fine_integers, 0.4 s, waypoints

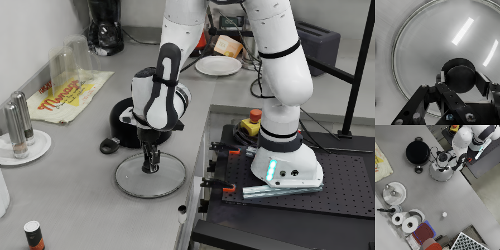R 407 0 49, 0 -1 -100, -57 82 0, 47. Camera 91 1143 947, 14 -84 -53, -99 -16 0
40674,24,4948,9294,-29973,85,4747

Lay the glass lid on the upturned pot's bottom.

41013,-824,18786,9299,-29955,37,780
